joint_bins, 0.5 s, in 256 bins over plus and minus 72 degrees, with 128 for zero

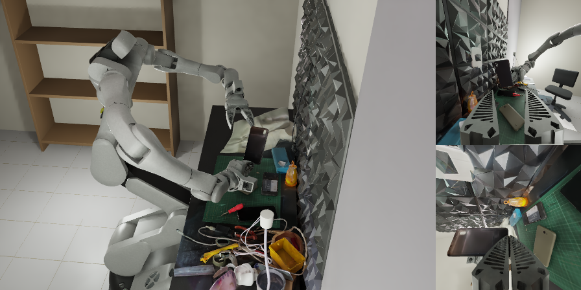R joints 30 -71 -144 -100 150 -27 31, 502 -88 150, 38 87 -31, -17 -26 -95, 0. L joints 76 63 6 -105 -54 6 -60, 451 96 219, 23 -95 -19, -96 -25 9, 85. Camera 525 -1549 1244, -9 82 -56, 99 11 0

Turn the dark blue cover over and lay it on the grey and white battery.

108 139 133 138 130 123 158 0 123 108 140 135 125 123 129 183
